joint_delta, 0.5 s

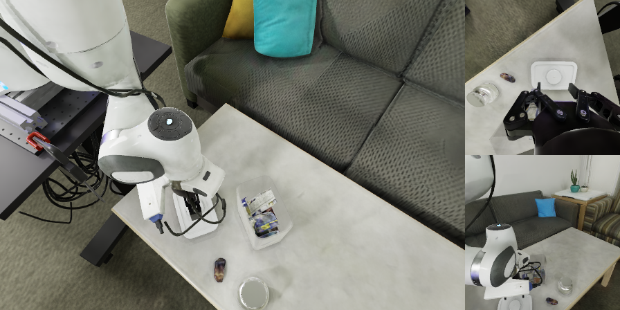R joints -7 60 -4 -123 -43 184 -15, 434 -25 111, -2 -1 -100, -74 67 1, 72. Camera 665 -222 814, -25 46 -85, 88 48 0

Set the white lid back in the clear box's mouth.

R524524477498499548504499
